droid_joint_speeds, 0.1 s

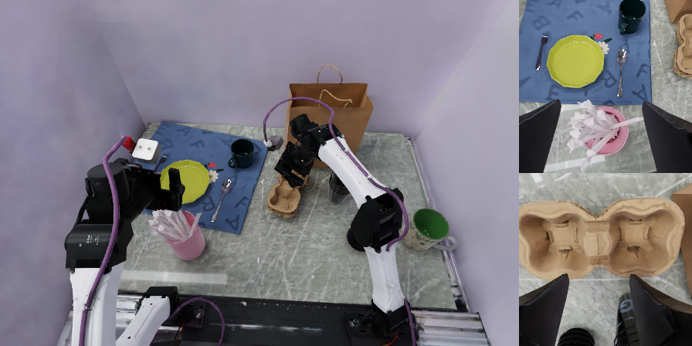R joints 29 130 128 -69 -15 -37, 415 -52 133, 16 37 -92, 93 -37 1, 65. L joints 3 50 78 -55 11 6, 236 287 344, 88 -15 -44, -17 -99 1, 87. Camera -120 39 935, 56 3 -83, 5 -100 0

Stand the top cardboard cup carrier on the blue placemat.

[0.00, 0.04, -0.04, 0.06, -0.01, -0.03, 0.26, 0.00, 0.00, -0.01, 0.01, 0.00, 0.00, 0.00]
